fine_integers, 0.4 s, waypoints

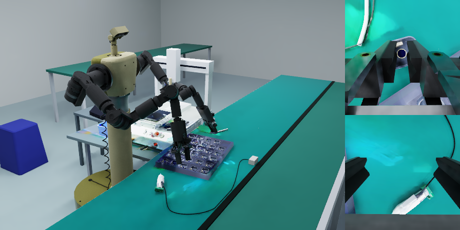R 584 -413 133, 26 -28 -92, -20 -95 23, 76. L 593 210 54, 36 32 -88, 78 -61 10, 13. Camera 984 -1679 859, -32 88 -34, 94 34 0
58398,-41325,13290,28379,-2394,4209,7628,59257,21024,5416,-26158,-13139,-7222,1301

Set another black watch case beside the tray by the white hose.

58411,-41335,13305,28422,-2378,4072,7759,57852,22521,4358,-24308,-15641,-6697,2800
